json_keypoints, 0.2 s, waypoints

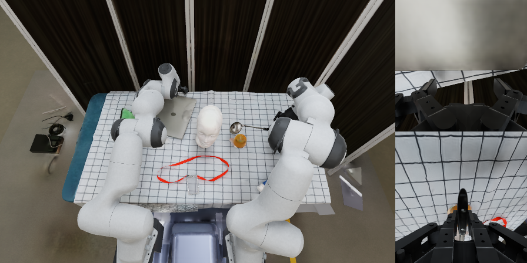R 544 -398 124, -18 57 -80, -98 -8 16, 15. L 847 151 25, 33 -10 -94, 24 97 -2, 85. Camera -116 -35 1184, 50 3 -86, 6 -100 0
{"right": {"points": [565.7, -466.3, 220.6, 561.2, -397.0, 121.2, 526.9, -399.9, 126.9]}, "left": {"points": [807.3, 163.4, 137.8, 859.9, 202.3, 24.3, 834.9, 100.4, 26.4]}}

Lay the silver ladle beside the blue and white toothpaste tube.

{"right": {"points": [533.9, -471.8, 214.6, 515.5, -404.7, 116.3, 496.2, -409.0, 119.0]}, "left": {"points": [810.8, 167.1, 124.2, 863.6, 207.5, 11.4, 840.4, 105.2, 12.6]}}
